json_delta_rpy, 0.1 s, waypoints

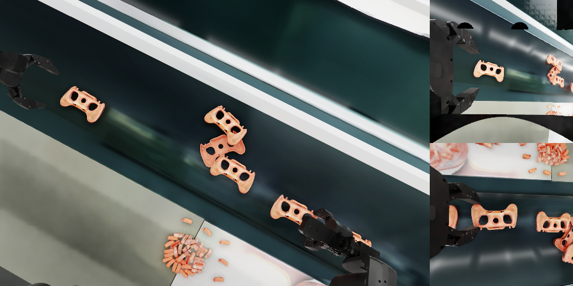R 525 -401 30, -1 18 -98, 99 10 1, 69. L 397 507 99, 14 -38 -91, -95 -32 -1, 102. Camera 445 -85 1050, 12 8 -99, 58 -81 0

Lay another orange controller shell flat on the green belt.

{"right": {"position": {"x": 0.5, "y": 1.5, "z": -8.6}, "rotation": {"roll": -0.1, "pitch": 0.2, "yaw": -0.3}, "grip": 0.33}, "left": {"position": {"x": -0.2, "y": 0.0, "z": 0.3}, "rotation": {"roll": -0.4, "pitch": 0.3, "yaw": -0.4}, "grip": 0.93}}
